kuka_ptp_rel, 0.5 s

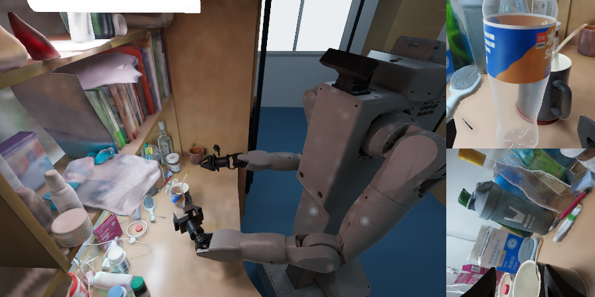R joints 21 -5 -14 117 -71 3 -25, 496 -428 195, 88 -42 -22, -38 -35 -85, 37. L joints 27 3 -37 -57 15 -8 48, 637 -198 124, 21 -97 -8, -98 -22 1, 89. Torso joints -240. Base. Camera 666 503 943, -25 -79 -56, -95 30 0

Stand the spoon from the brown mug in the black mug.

R: GRIP(37.9)
L: PTP_REL {A1 -0.70, A2 2.33, A3 -0.42, A4 -2.87, A5 1.06, A6 0.78, A7 0.14}
L: GRIP(89.7)
